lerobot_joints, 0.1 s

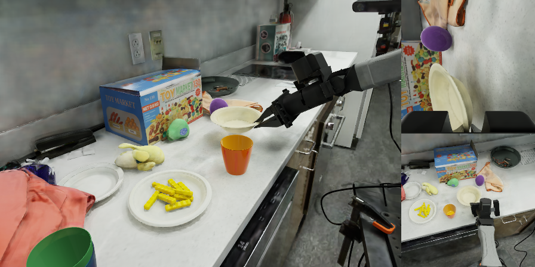R joints -28 105 77 -8 -9 79, 489 -186 70, 78 -24 -58, -58 9 -81, 8. Camera 369 464 373, 37 -81 -45, -92 -39 -4
{"j1.pos": -28.4, "j2.pos": 105.2, "j3.pos": 76.8, "j4.pos": -7.6, "j5.pos": -8.8, "j6.pos": 78.7, "grip.pos": 11}

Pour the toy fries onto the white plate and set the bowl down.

{"j1.pos": -29.0, "j2.pos": 106.5, "j3.pos": 71.5, "j4.pos": -3.0, "j5.pos": -10.4, "j6.pos": 77.9, "grip.pos": 7}
